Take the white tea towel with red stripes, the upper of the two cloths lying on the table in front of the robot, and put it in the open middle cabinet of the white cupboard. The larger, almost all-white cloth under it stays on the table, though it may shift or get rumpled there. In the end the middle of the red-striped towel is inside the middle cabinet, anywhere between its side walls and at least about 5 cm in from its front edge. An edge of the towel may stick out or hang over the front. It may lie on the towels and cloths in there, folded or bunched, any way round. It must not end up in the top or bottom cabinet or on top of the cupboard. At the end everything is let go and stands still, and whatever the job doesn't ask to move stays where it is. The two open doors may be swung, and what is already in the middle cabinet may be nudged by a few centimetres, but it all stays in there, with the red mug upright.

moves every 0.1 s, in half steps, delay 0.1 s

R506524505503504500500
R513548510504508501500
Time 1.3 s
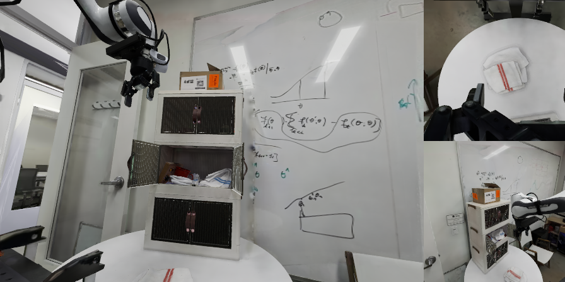C491 R439455384511597481408518536087e400375282

R524596518508518499500
R535634524513526500500
R541658529514530501500
R544668528514532501500
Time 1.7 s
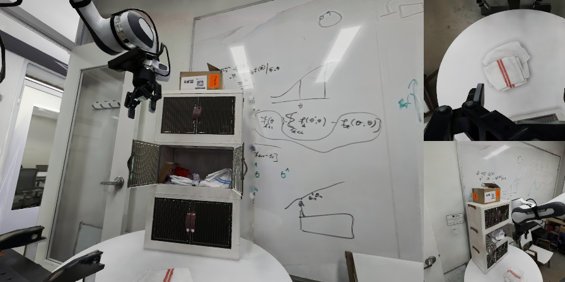C491 R443471387511598485412516544087e402375287

R543668530516534499500
R541666532517534501500
R541664532516534499500
R543662530516534499500
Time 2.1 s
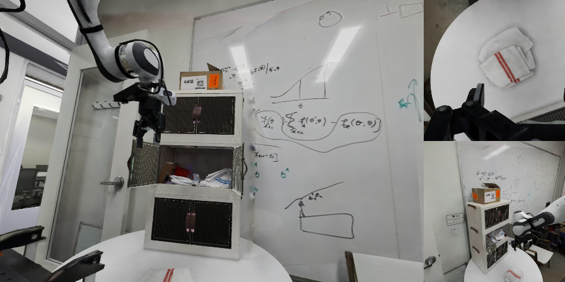C491 R448493391509599490418513556087e407374296

R544662531516534499500
R548664532514532498500
R550666533514530498500
R550668533514530498500
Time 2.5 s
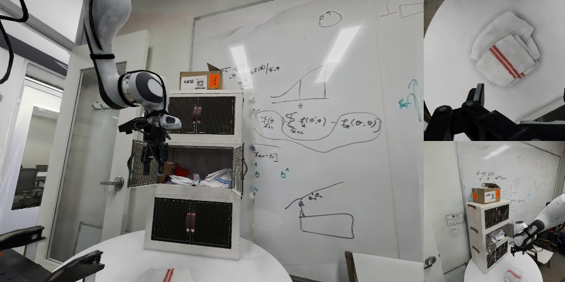C491 R454516396507600497428507569087e416377312

R549670535511528499500
R548672539511526499500
R549672545510522497500
R548674549510520497500
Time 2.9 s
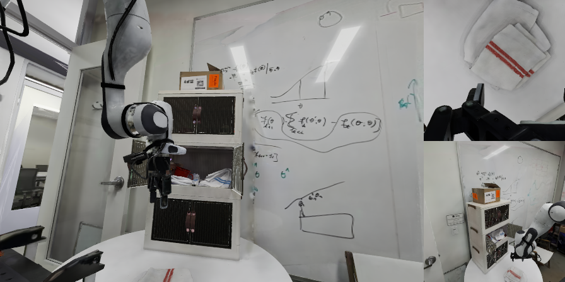C491 R460540399507600503438503579087e429386330

R542662547507514498500
R538648546504508498500
R532614540
R528586536
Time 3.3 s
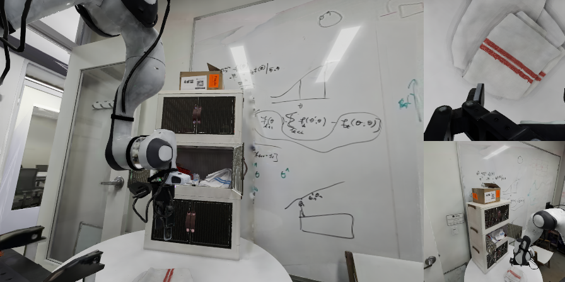C491 R464563403507600505444500583087e437402347

R521548529
R516522522
R513504515
R510496510
